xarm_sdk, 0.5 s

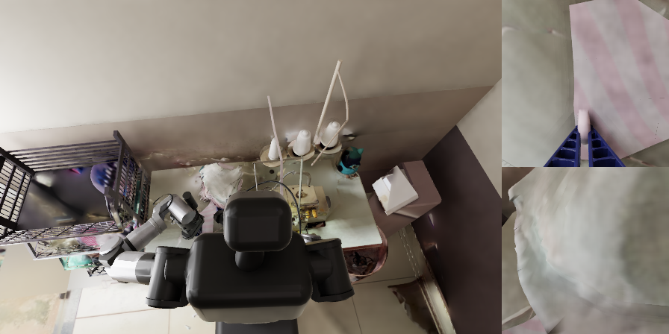R 381 153 27, 77 53 -36, 34 -82 -47, 0. L 247 235 17, -4 -8 -100, 84 -54 0, 9. Camera -144 -13 1303, 50 -1 -87, -4 -100 -2
right.set_servo_cartesian([381.1, 152.5, 27.2, -127.9, -53.8, -23.6])
right.set_gripper_position(0)
left.set_servo_cartesian([246.6, 235.2, 17.2, 179.8, 5.0, 57.5])
left.set_gripper_position(70)

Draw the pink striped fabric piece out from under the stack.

right.set_servo_cartesian([383.3, 152.5, 27.2, -127.1, -54.0, -25.2])
left.set_servo_cartesian([241.2, 240.6, 17.7, 180.1, 4.5, 57.3])
left.set_gripper_position(0)
